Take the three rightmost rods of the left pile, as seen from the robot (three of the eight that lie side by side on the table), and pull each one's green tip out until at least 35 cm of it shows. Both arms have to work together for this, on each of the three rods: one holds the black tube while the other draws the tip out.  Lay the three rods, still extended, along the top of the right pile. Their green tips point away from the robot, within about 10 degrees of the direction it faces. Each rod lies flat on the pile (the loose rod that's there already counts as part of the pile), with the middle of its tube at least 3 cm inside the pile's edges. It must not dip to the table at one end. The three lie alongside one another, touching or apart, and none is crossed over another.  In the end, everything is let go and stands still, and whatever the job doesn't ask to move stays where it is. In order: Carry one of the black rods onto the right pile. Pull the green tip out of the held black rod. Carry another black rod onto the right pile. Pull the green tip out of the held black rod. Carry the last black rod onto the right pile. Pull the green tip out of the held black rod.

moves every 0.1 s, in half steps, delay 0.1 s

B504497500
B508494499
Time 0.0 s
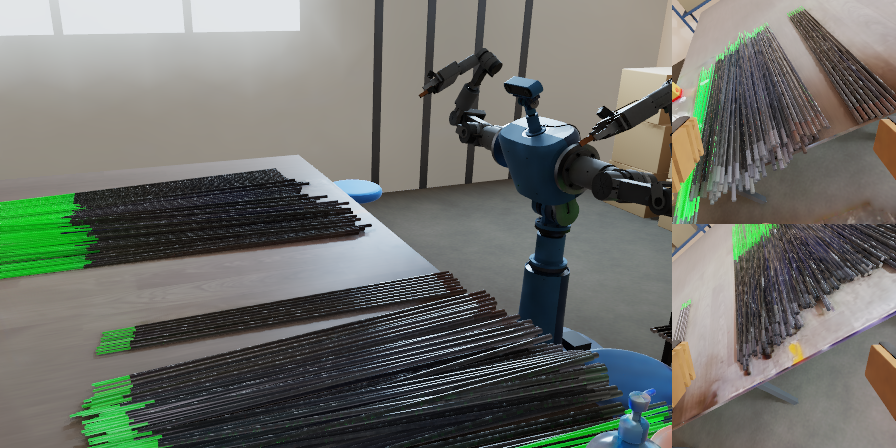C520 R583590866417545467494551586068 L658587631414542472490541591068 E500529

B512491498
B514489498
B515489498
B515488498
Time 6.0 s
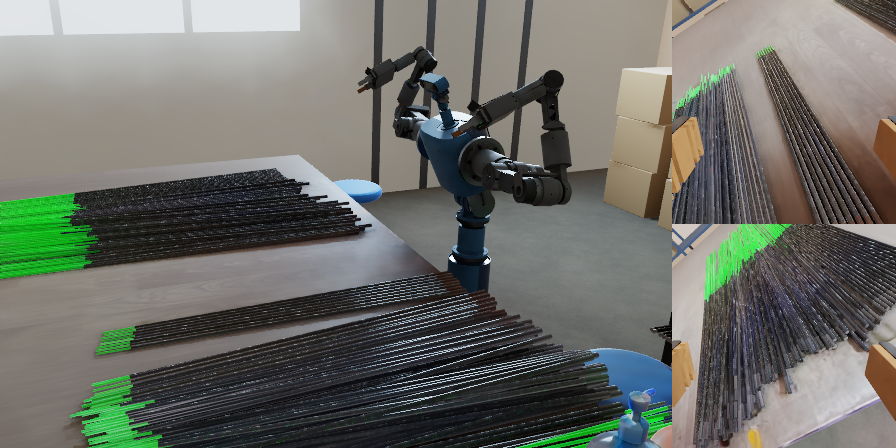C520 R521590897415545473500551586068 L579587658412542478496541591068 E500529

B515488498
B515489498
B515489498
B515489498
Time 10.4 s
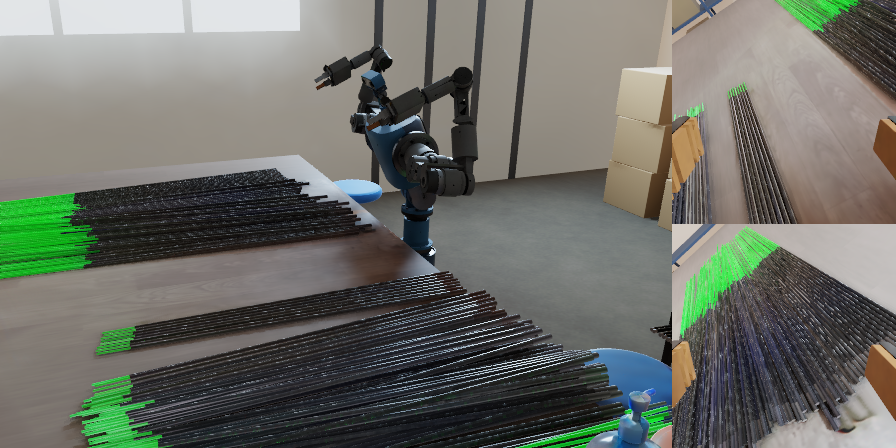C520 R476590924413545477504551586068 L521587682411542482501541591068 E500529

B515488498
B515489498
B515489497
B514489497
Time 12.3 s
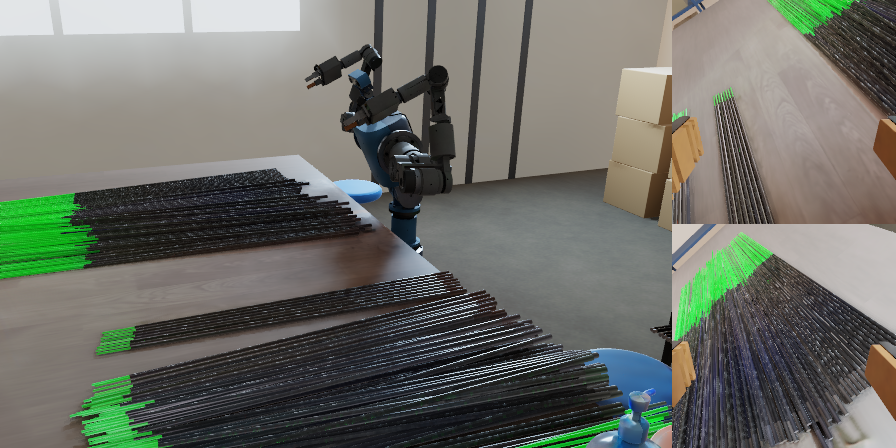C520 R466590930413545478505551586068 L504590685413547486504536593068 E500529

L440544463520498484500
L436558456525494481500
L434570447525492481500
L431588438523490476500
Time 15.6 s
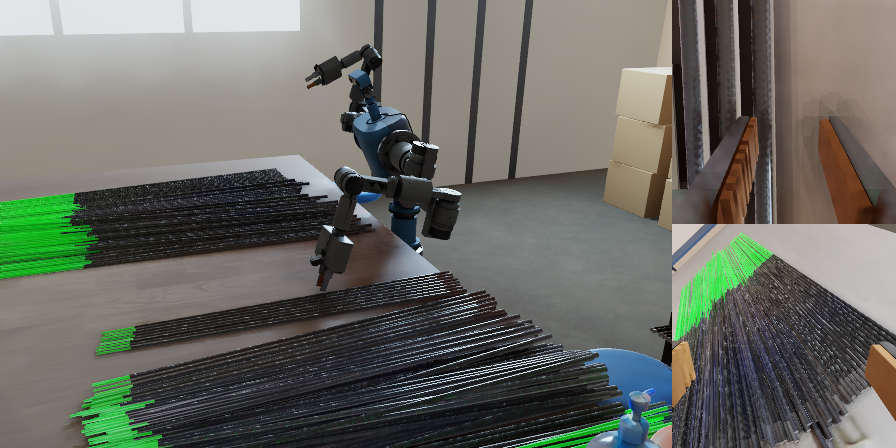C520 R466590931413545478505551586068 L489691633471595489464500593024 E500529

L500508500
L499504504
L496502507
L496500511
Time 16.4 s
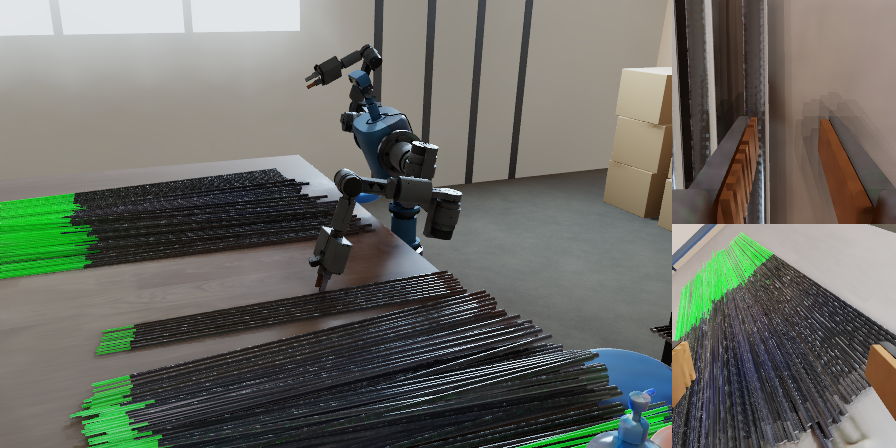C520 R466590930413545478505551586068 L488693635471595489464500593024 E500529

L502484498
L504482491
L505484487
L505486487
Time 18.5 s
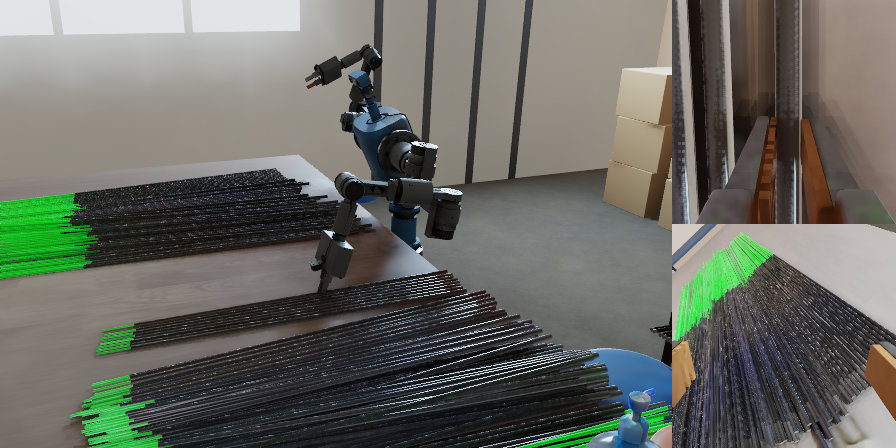C520 R466590930413545478505551586068 L489695633471595489464500593009 E500529

L500500502500500500492
L500500502500500500492
L500488500
L500478500
L498474500
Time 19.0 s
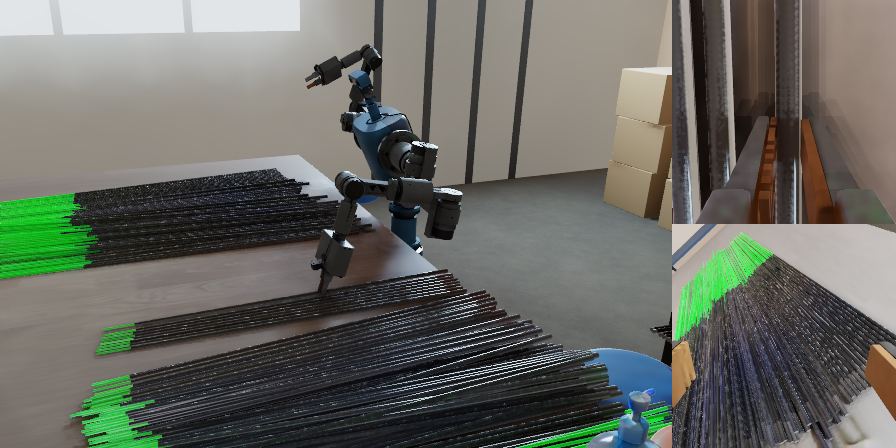C520 R466590930413545478505551586068 L489693633471595489464500593009 E500529

L498474500
L500472502
L500472502
L498486500
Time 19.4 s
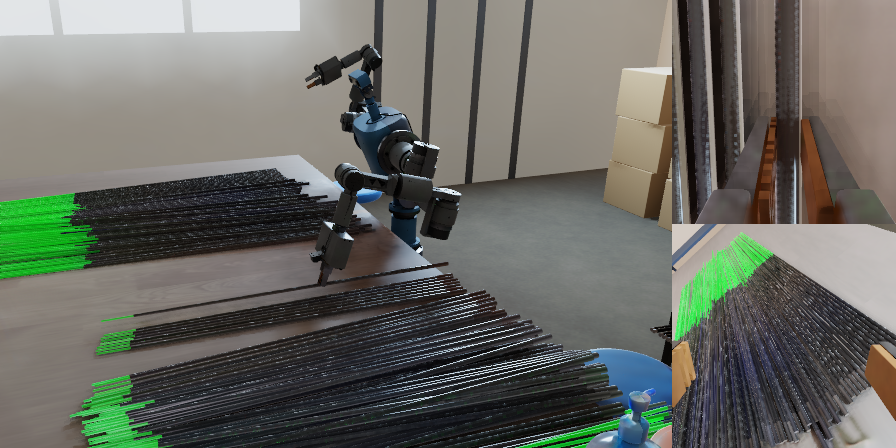C520 R466590930413545478505551586068 L489688633471595489465500594009 E500529

L498496500
hold
hold
L487494514502504500492
L450480551501518504492
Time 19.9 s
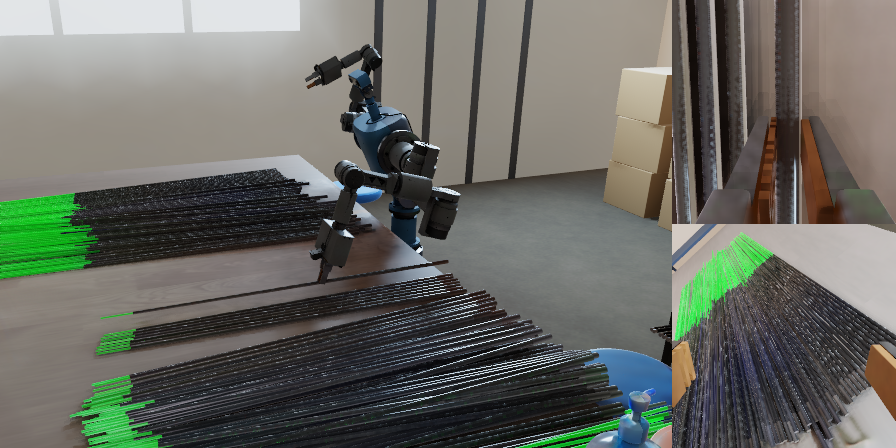C520 R466590930413545478505551586068 L489686633471595490465499594009 E500529

L409464601503536507492
L384448647505550507492
L379434691504562509492
L395430721501570506492
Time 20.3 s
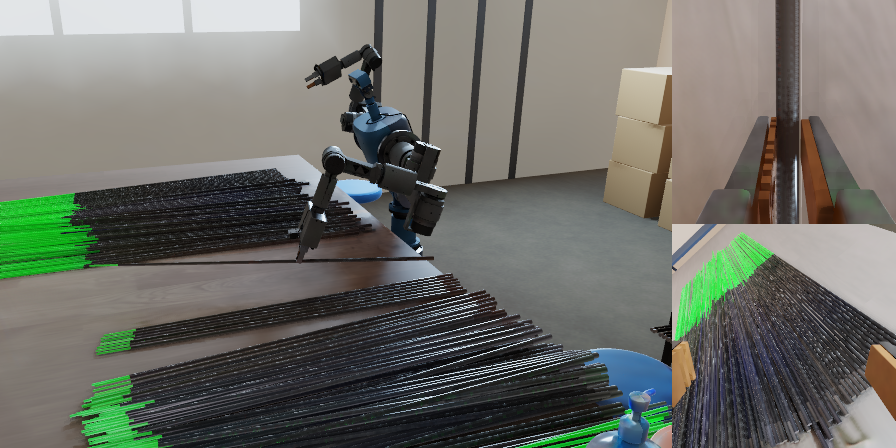C520 R466590930413545478505551586068 L469677658465594502494496600009 E500529

L421430745499576504492
L455438748498576502492
L491452733494570499492
L520466705491564496492
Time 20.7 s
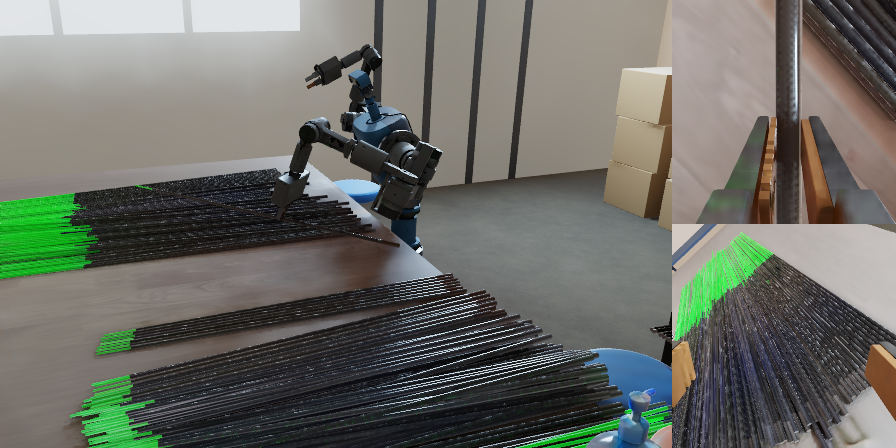C520 R466590930413545478505551586068 L455663709469593520547497588009 E500529

L533482662491552496492
L534490620493540496492
L524496569495524497492
L511498527498508498492
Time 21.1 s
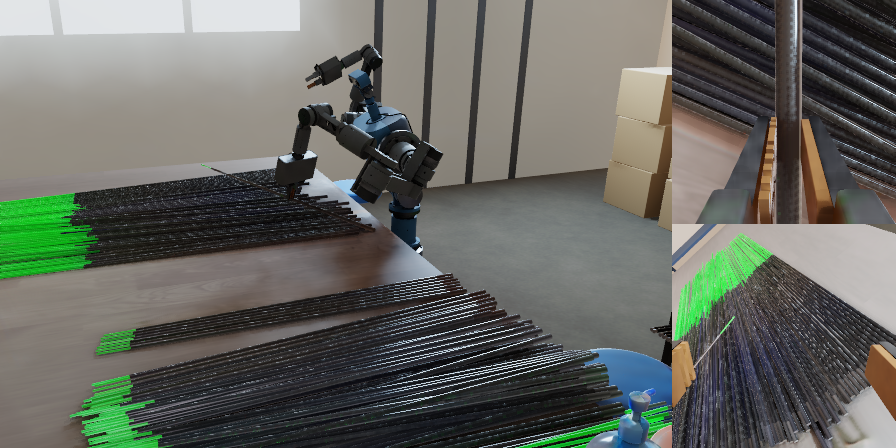C520 R467590931413545479505551586068 L461660741479595524575499566009 E500529

L503500505
hold
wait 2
R496498499
R486494499496506497500
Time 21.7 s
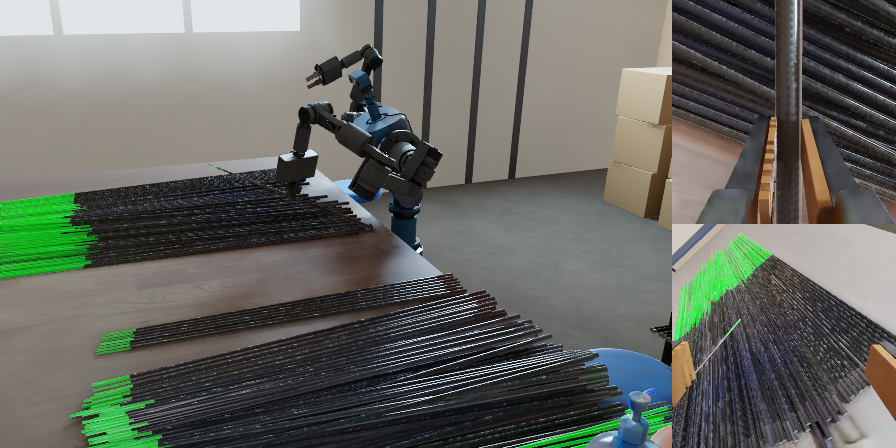C520 R466590931413545479506552586068 L461659743480595524577499564009 E500529

R472488496493510494500
R457484493491514494500
R441482490487518493500
R428482483486522491500
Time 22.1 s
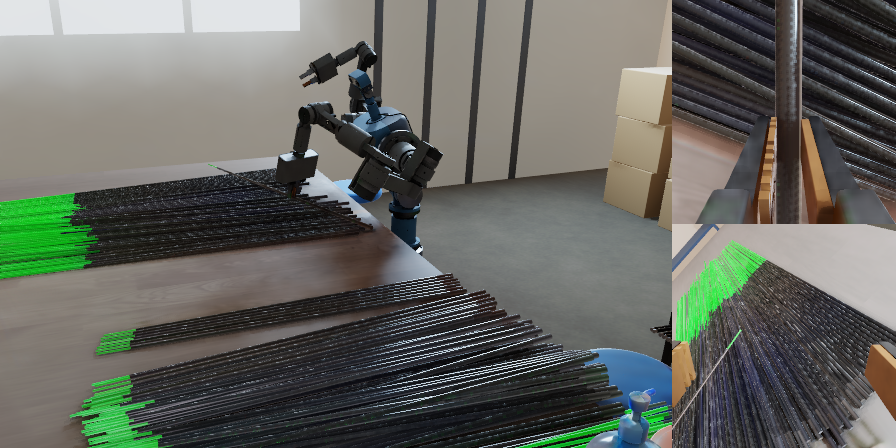C520 R459587930413547483515557581068 L461659743480595524577499564009 E500529

R413484478488524491500
R398490470489524492500
R386500460487524493500
R378512448489522496500
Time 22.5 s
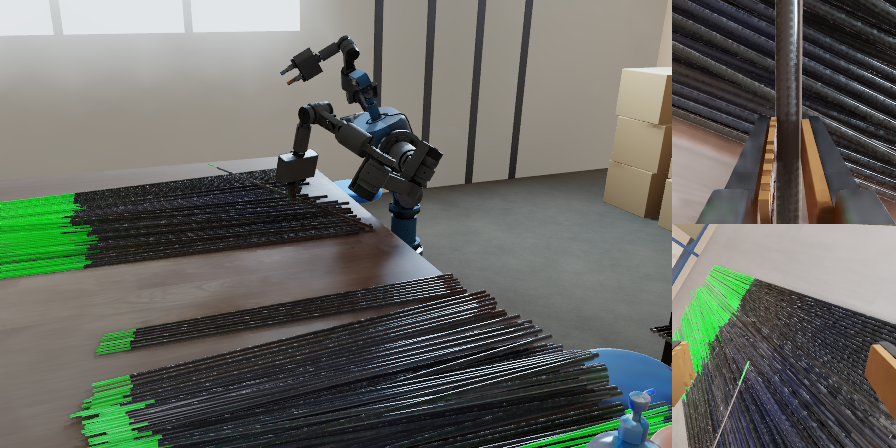C520 R439584925414550494532564570068 L461659743480595524577499564009 E500529

R368528438491522496500
R366544425491518496500
R367562413493514496500
R371584402493510496500
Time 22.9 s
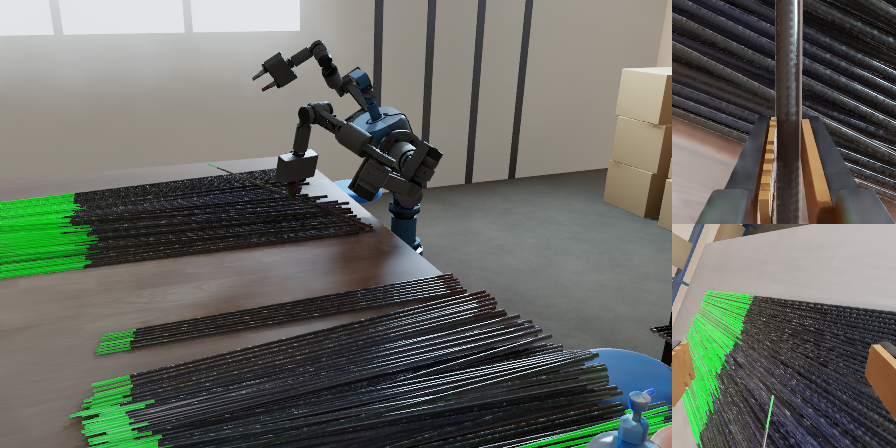C520 R411591911415552502544569557068 L461659743480595524577499564009 E500529

R382602390492506498500
R396616382492502498500
R413628380491498496500
R435632380489496496500
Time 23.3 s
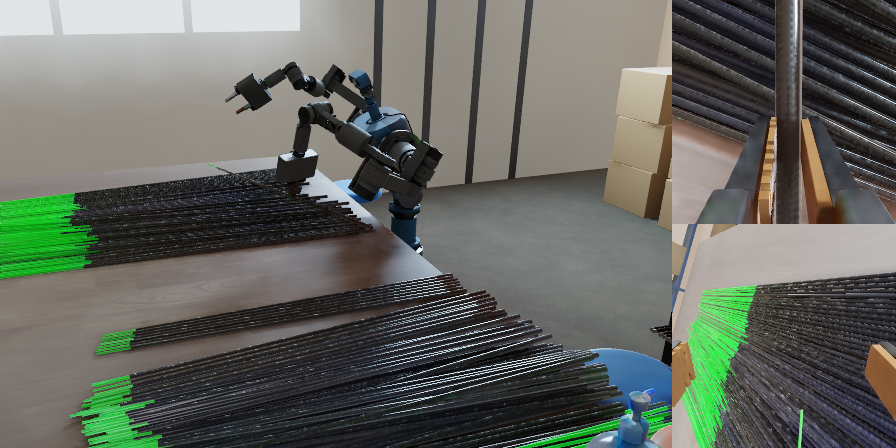C520 R387612888416553502547573549068 L461659743480595524577499564009 E500529

R453634384491496496500
R470630390491494494500
R486620399489492494500
R496606411489492494500
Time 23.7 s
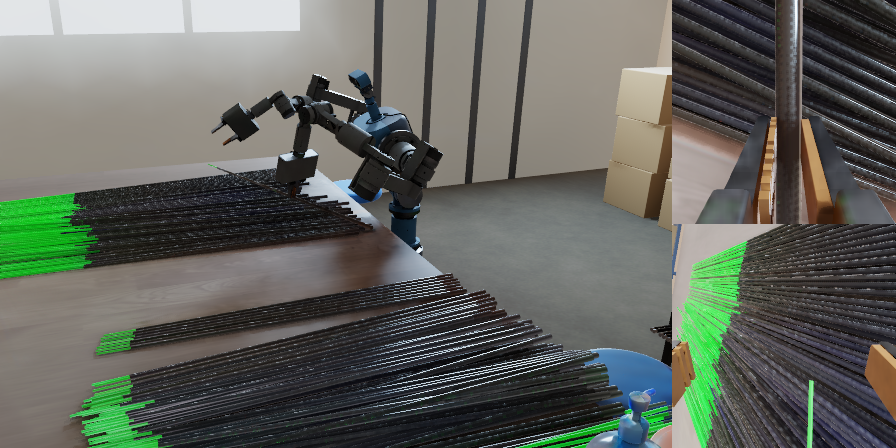C520 R378640863417556495548575544068 L461659742480595524576499564009 E500529

R502584431491494494500
R504562450495496497500
R504536470
R502516488
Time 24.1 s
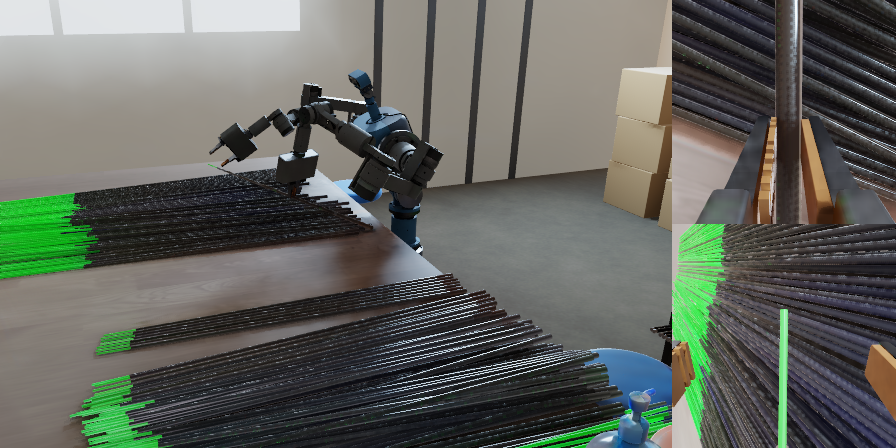C520 R378655850419558488549576542068 L462659742480595524576499565009 E500529

R500504498
hold
hold
hold
R495506495498500500460
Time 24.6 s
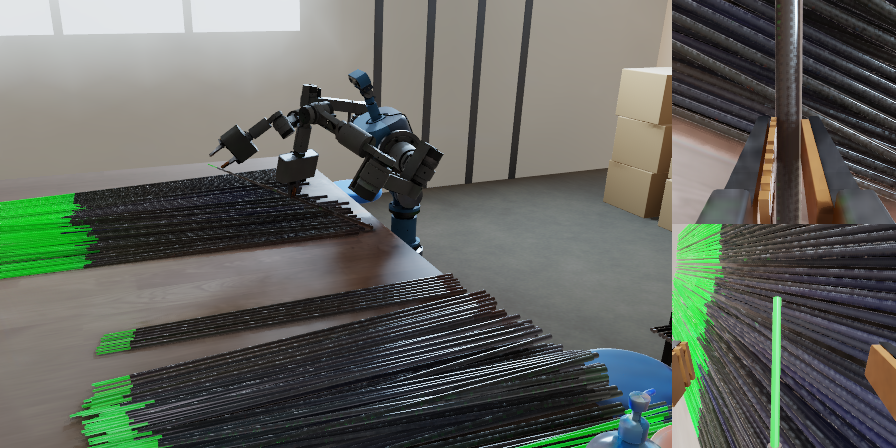C520 R378657849419558488549576542068 L462659742480595524576499565009 E500529

R490510490498500500460
R488514489500500498470
R486514489500500498482
R486514487500500500494
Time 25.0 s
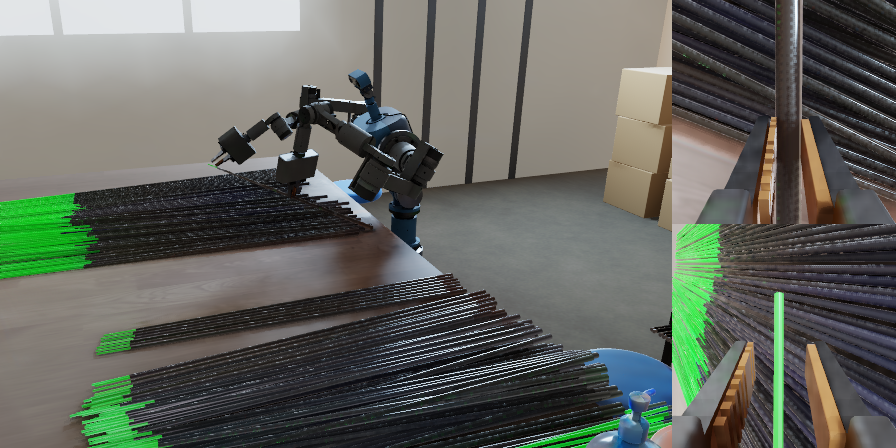C520 R376658848420558488550577541018 L462659742480595524576499565009 E500529

R486514487
R486514489
R488514489
R493508492500500500485
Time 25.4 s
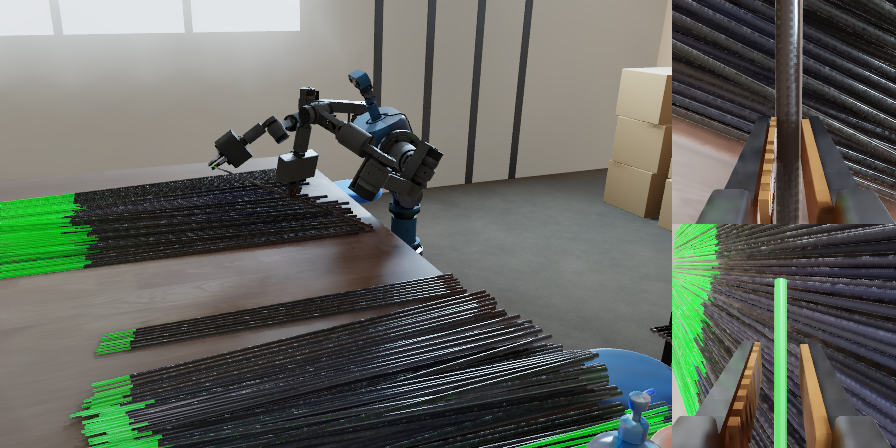C520 R373661845420558488550577541014 L462659742480595524576499565009 E500529

R498502498500500500485
hold
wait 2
R494502507 L506500491
R487502516 L513500484
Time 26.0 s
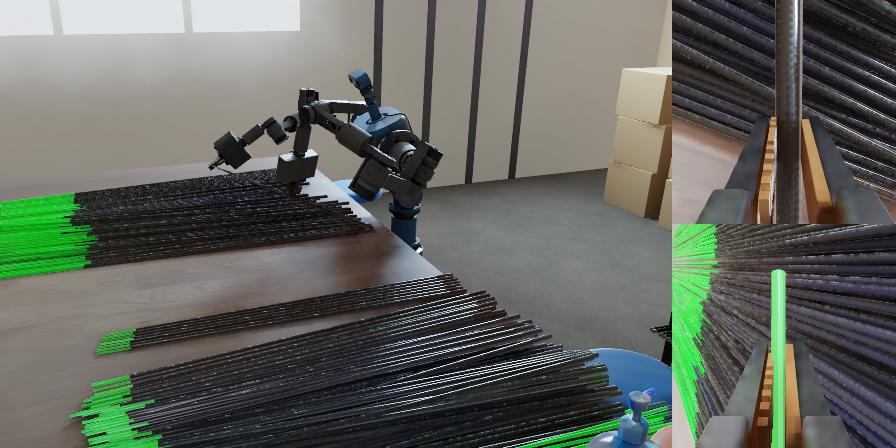C520 R372662845420558488550577541003 L462659742480595524576499565009 E500529

R484500519 L516500481
R483500521 L517500479
R483500521 L517500479
R483502521 L517500479
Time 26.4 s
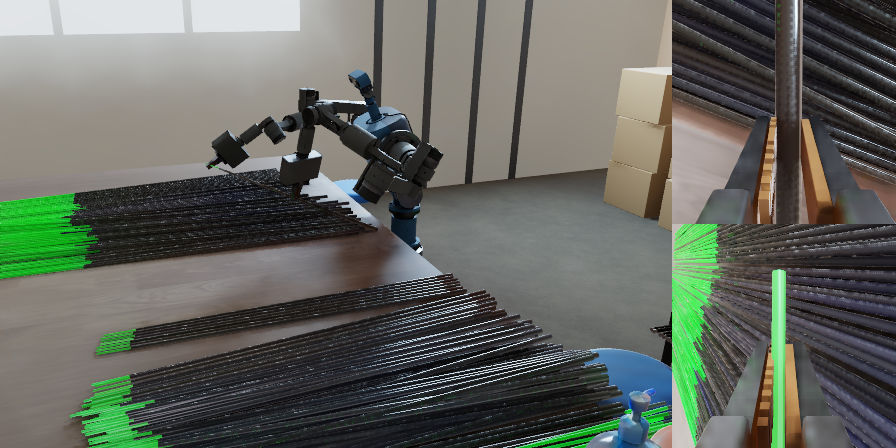C520 R369662848420558488549577541003 L465659738480595525576499565009 E500529

R481502521 L517500479
R481502521 L516500481
R483500523 L517500479
R483500521 L517500479
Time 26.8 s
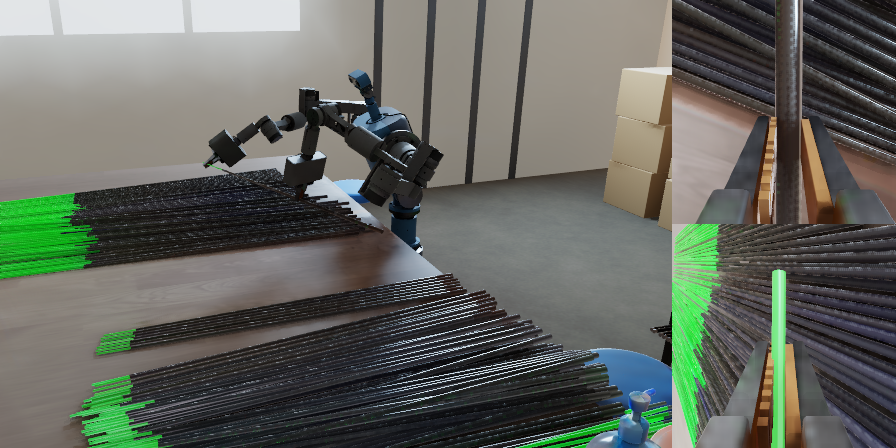C520 R365662852420558488549577541003 L469659734480595525576499565009 E500529

R481500521 L517500479
R483502521 L517500479
R483502521 L516500481
R483500521 L516500481
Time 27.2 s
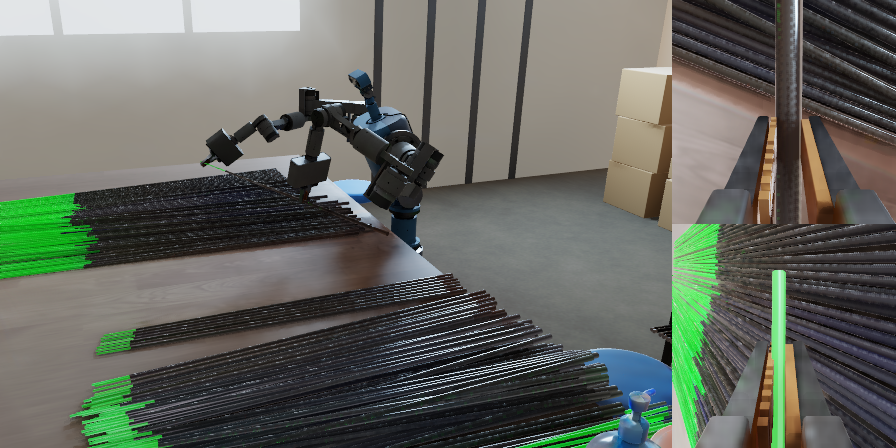C520 R361662857420558488549577541003 L472659729480595524576499565009 E500529

R483500521 L517500479
R481502521 L517500479
R484502519 L517502479
R484500519 L517502479
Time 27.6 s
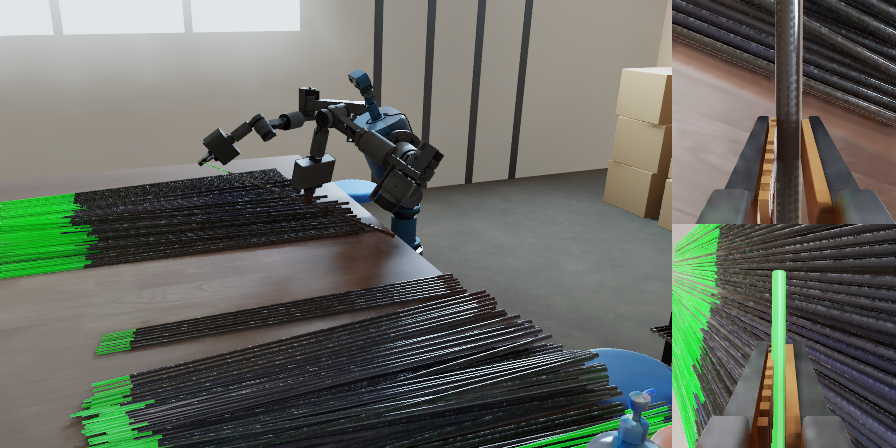C520 R358662861420558488549577541003 L476659725480595524576499565009 E500529

R483500521 L517500479
R483502521 L517500479
R483502521 L517500479
R481500521 L517500479
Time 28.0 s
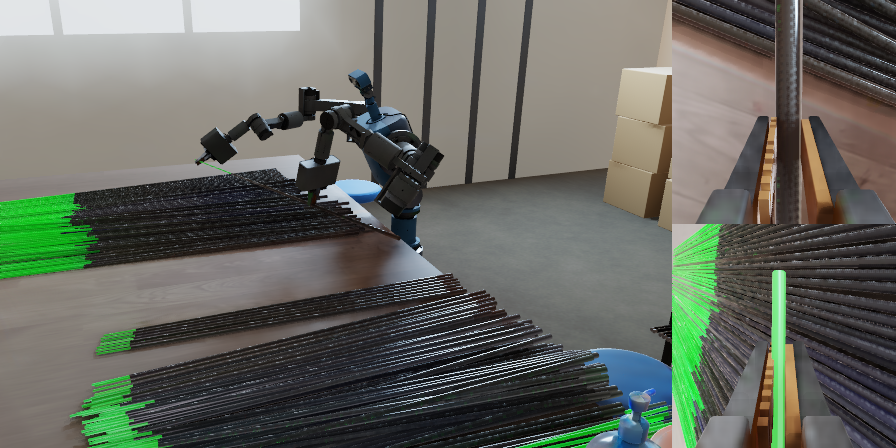C520 R354662866420558488549577541003 L480659720480595524576499565009 E500529

R481500521 L516500481
R484500517 L516500483
R492502511 L511500488
R492502511 L509500488
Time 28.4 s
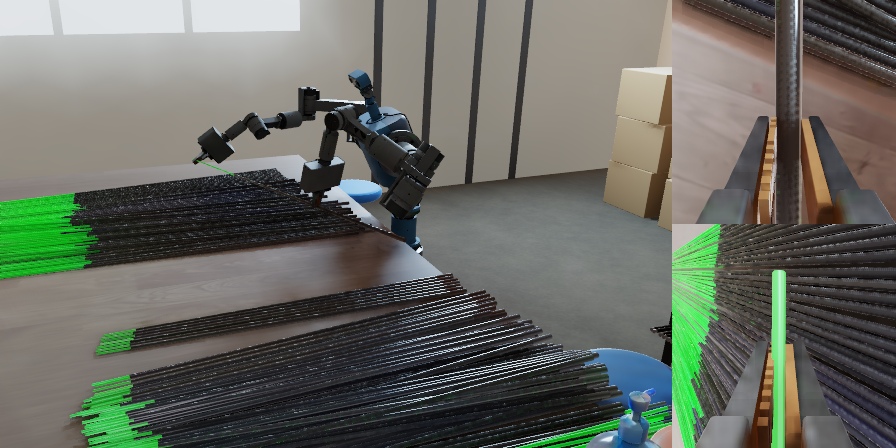C520 R351663869420559488549576541003 L483659717480595524576499565009 E500529

R489500514 L511500486
R489500514 L511500488
R494502507 L506500493
R494502507 L506500493
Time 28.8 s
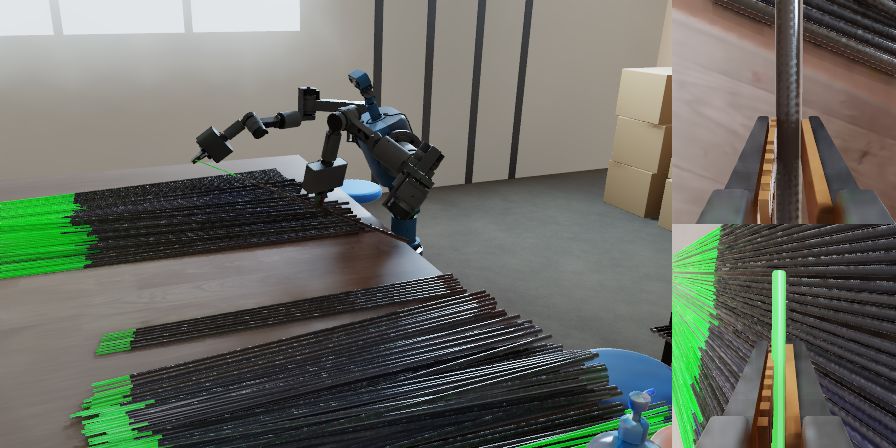C520 R349663872420559488550576541003 L485659714480595524576499565009 E500529

R492500509 L508500491
R492500509 L508500489
R492500509 L508500491
R494492507500500500540 L506492493
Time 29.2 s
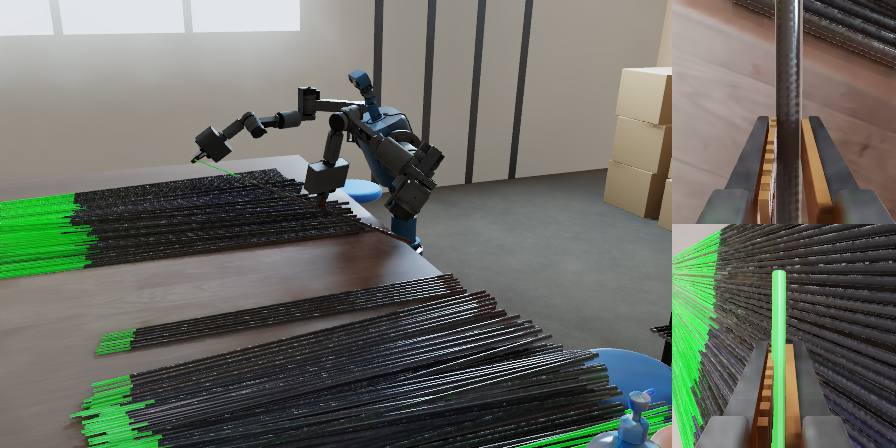C520 R347663874420559488550576541003 L487659712480595524576499565009 E500529

R495484505500500500540 L505484495
R498478502500500500522 L503478496
R500476500 L500476498
R500486500 L500486500
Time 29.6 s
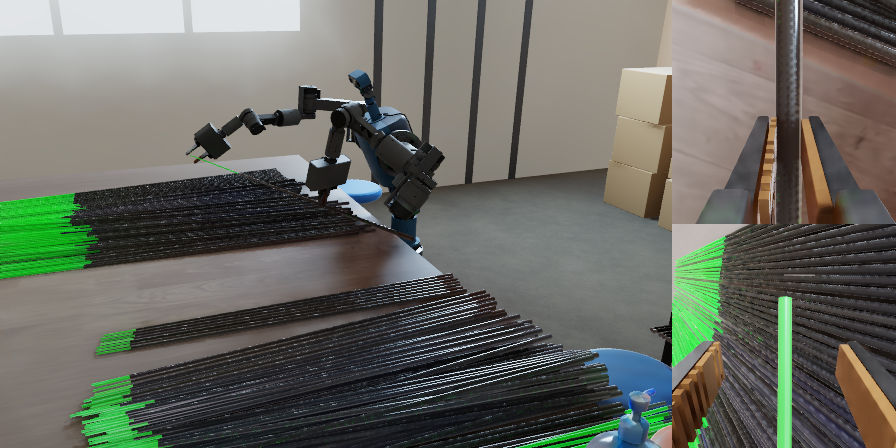C520 R346659875420558488550577541045 L487656711480595524576499564009 E500529

R498496500 L500496500
hold
hold
hold
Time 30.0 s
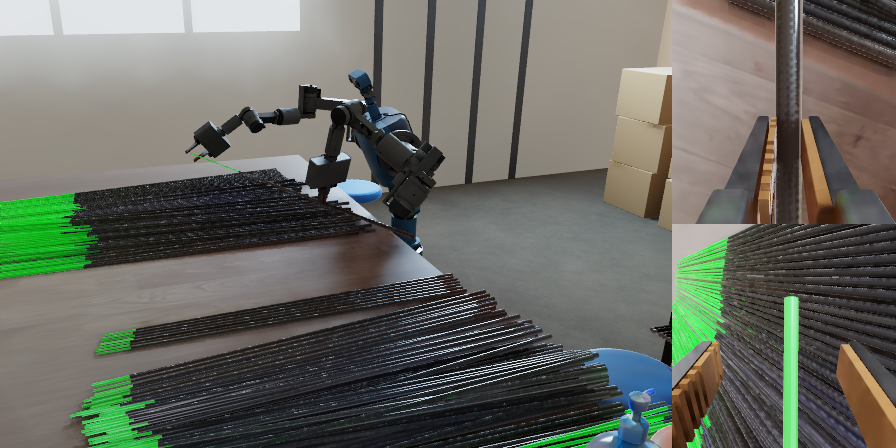C520 R346658875420558488550577541045 L487654711480595524577499564009 E500529

hold
L496500501
L484500499498492500492
L468500497496482497492
L455502499497476495492
L442504502497472495492
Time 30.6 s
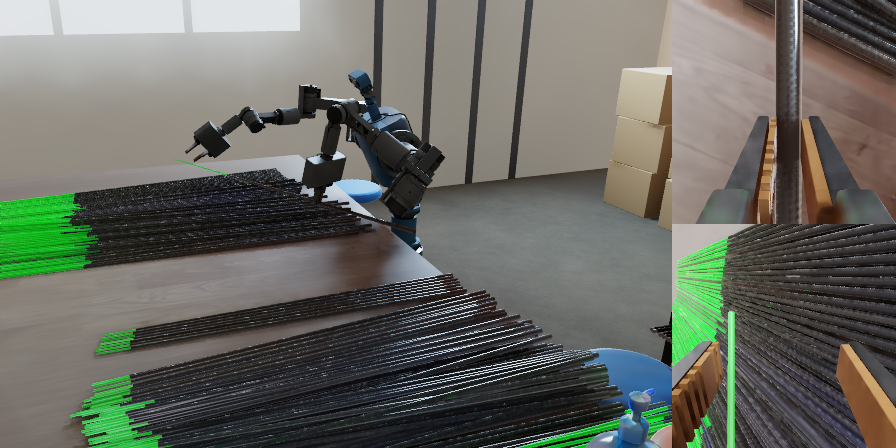C520 R346658875420558488550577541045 L483654711480596521570499571009 E500529

L427508507497468495492
L420512512495464497492
L414516519495460497492
L408522528494458499492
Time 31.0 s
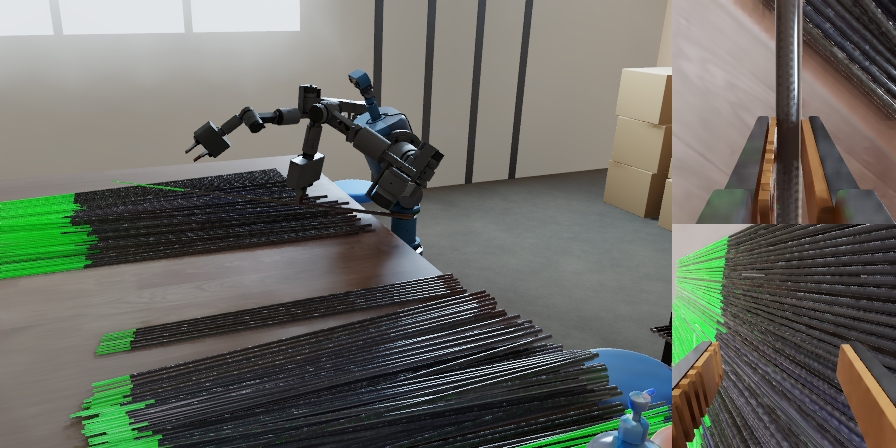C520 R346658875420558488550577541045 L467656712478597513548499588009 E500529

L406528537496458501492
L408534546496460501492
L413538555498460502492
L417544562497462505492
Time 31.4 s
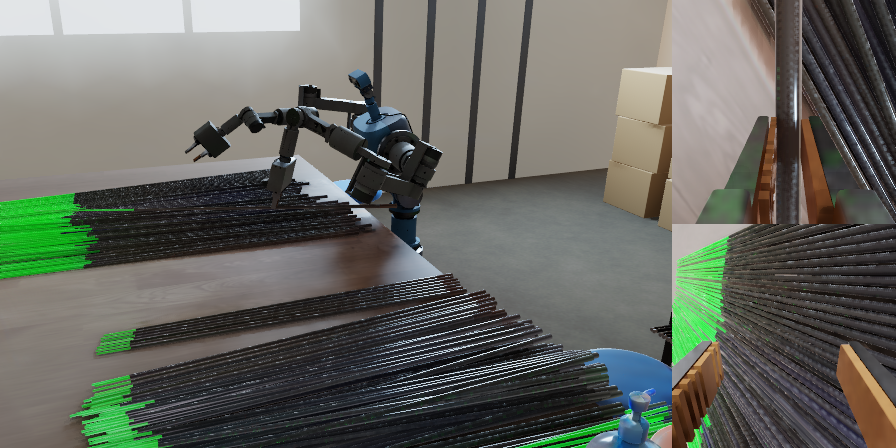C520 R346658875420558488550577541045 L447662720475597502516502599009 E500529

L427544566499464506492
L438544571501468506492
L446544570501472506492
L455542566501474506492
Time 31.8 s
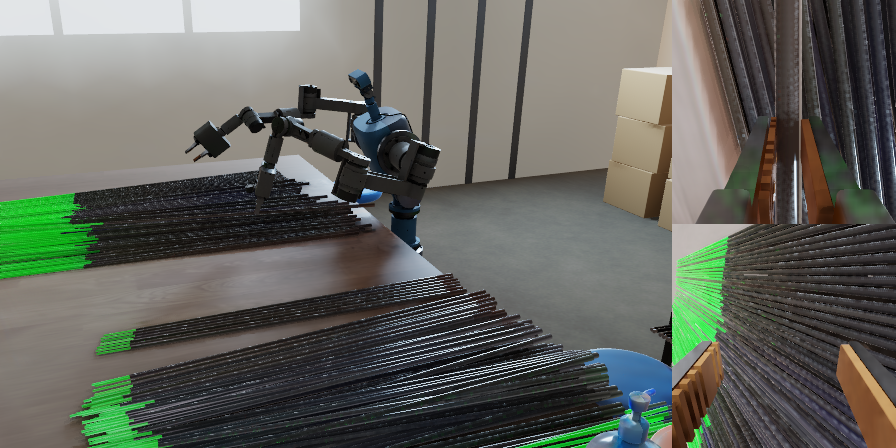C520 R346658875420558488550577541045 L432672734471596495488502599009 E500529

L464538562501478506492
L477530552501484506492
L484522537501490504492
L492512521
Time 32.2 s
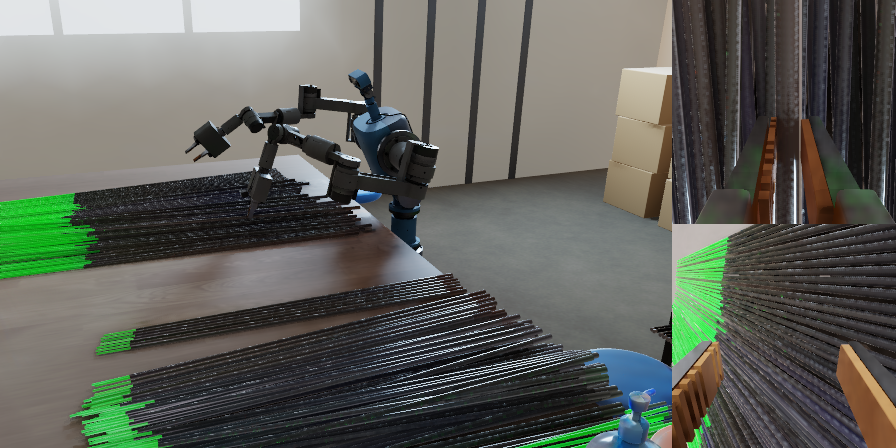C520 R346658875420558488550577541045 L425679746468594491472500596009 E500529

L498504510
hold
hold
hold
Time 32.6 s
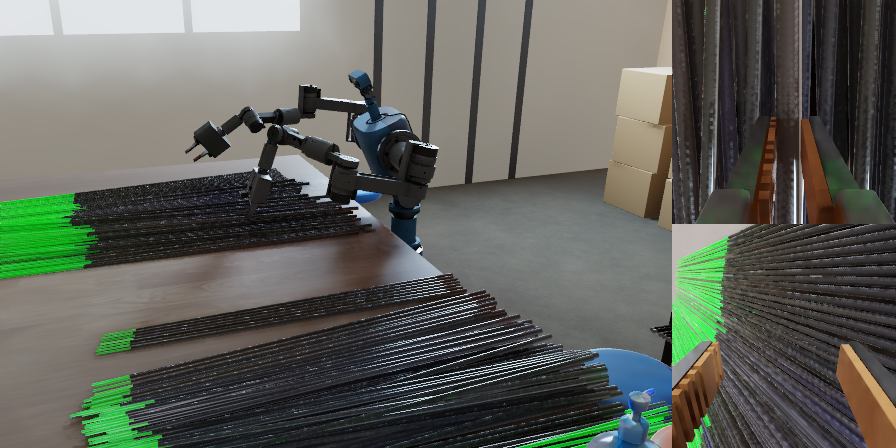C520 R346658875420558488550577541045 L424680748468594490471500596009 E500529

hold
L500510500502498498492
L500522500503498495492
L500526500
L500524502
L500514500
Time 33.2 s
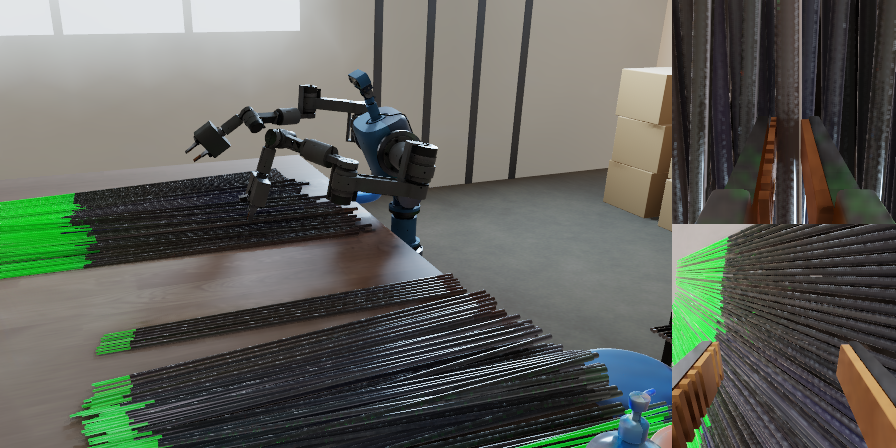C520 R346658875420558488550577541045 L424684747470595491470499595009 E500529

L500510500
L500514500
L500512500
L500508500
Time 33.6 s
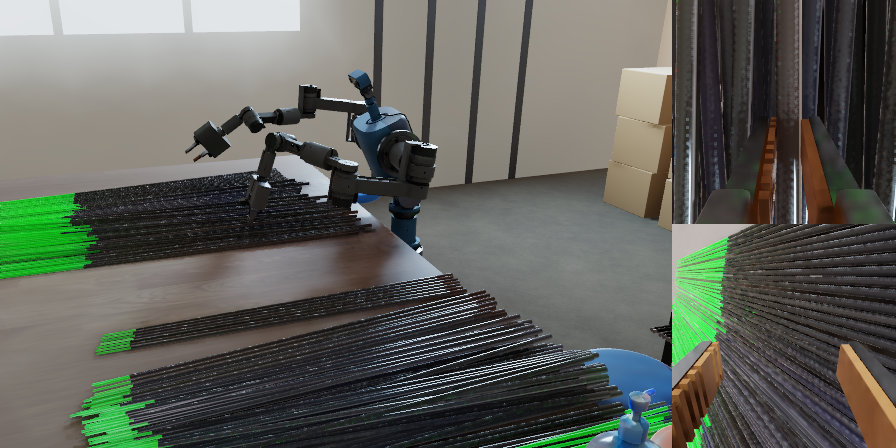C520 R346658875420558488550577541045 L424687748470595491470499595009 E500529

L500504500500500500514
L500500500500500500514
hold
hold
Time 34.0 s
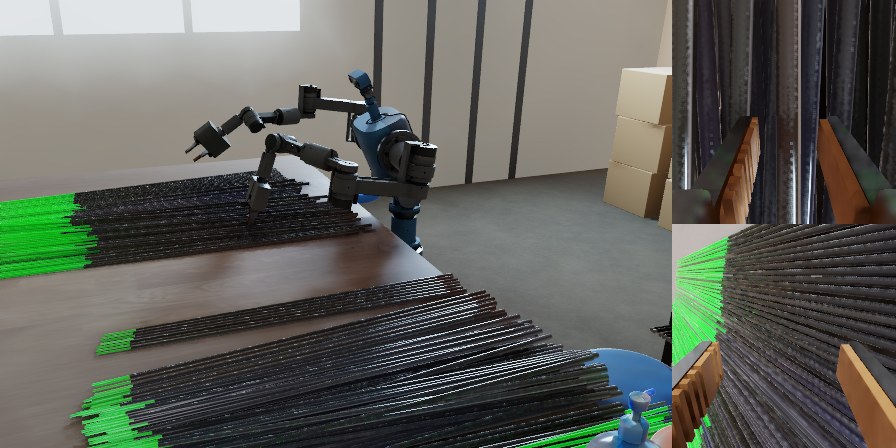C520 R346658875420558488550577541045 L424687748470595491470499595023 E500529

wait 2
L500490500
L500478500
L500474500
L500474500
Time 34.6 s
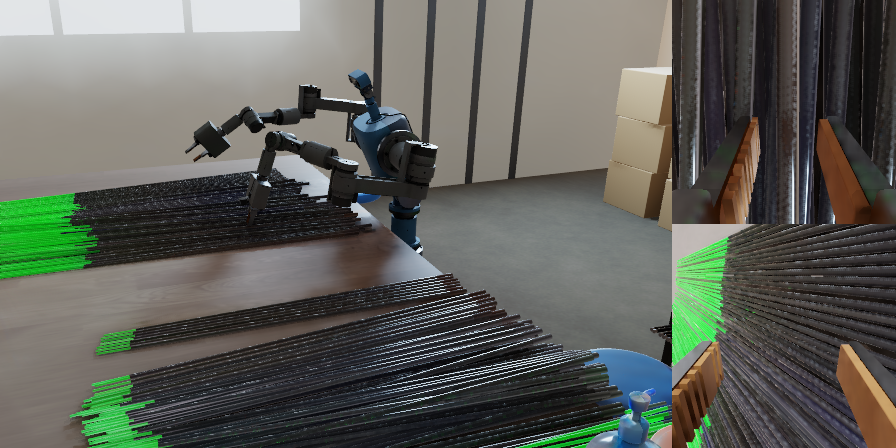C520 R346658875420558488550577541045 L424685748470595492470499595023 E500529

L500472502
L500472502
L500486500
hold
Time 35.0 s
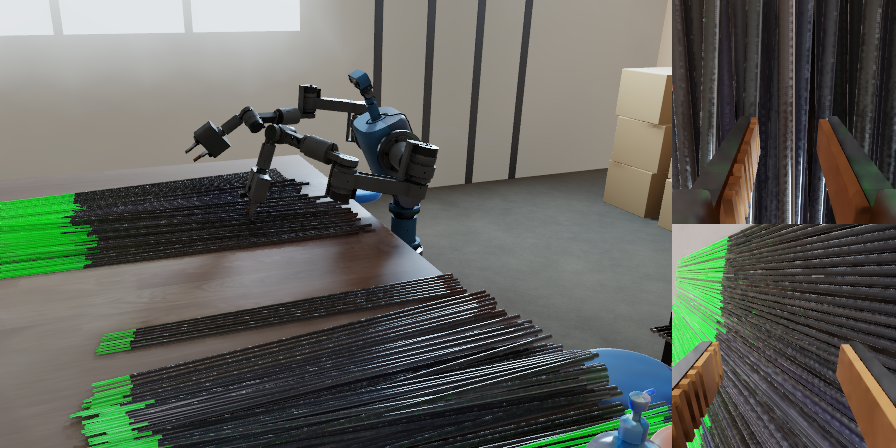C520 R346658875420558488550577541045 L424679748470595492470499595023 E500529

hold
hold
L499500494
L499498475
L496496450
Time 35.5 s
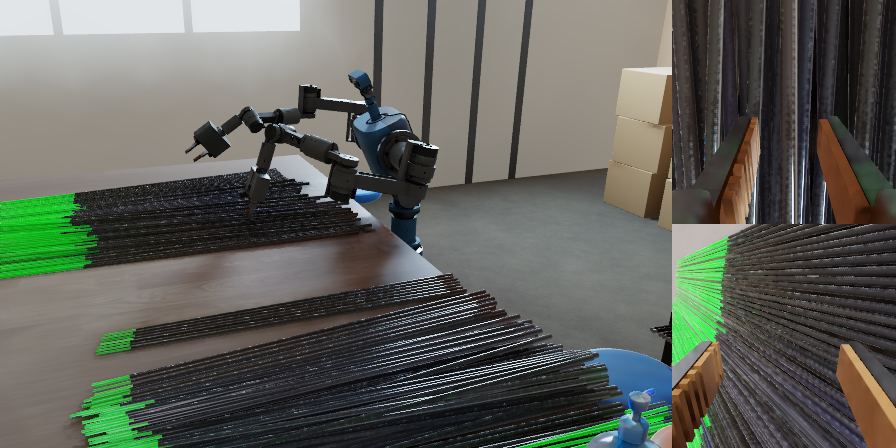C520 R346658875420558488550577541045 L424679746470595492470499595023 E500529

L497494426
L500492404500498498500
L504492384
L513494368
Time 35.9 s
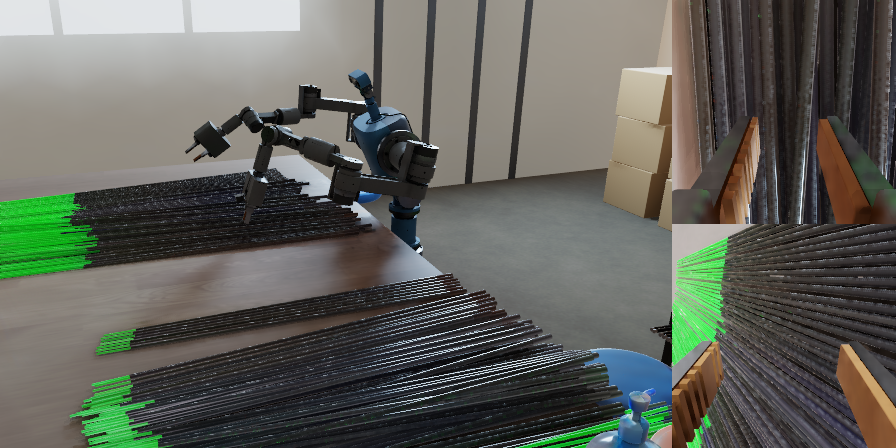C520 R346658876420558488550577541045 L424678726471595491470500595023 E500529

L524494356500496500500
L534496346
L548500340
L562502339500494500500
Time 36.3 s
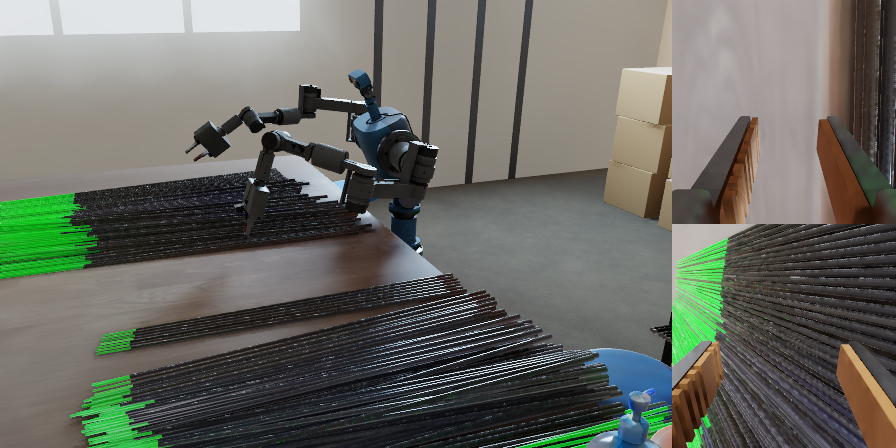C520 R346658876420558488550577541045 L429677698471595491470500595023 E500529

L575506344
L584510352
L594514360502496500500
L604516373
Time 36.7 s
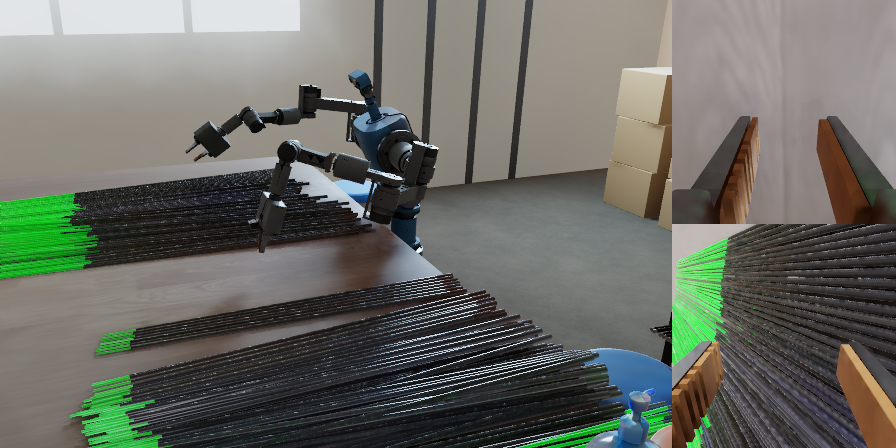C520 R346658876420558488550577541045 L446678666472595490468500595023 E500529

L607518387500496500500
L606520402
L603520417500496502500
L601520429
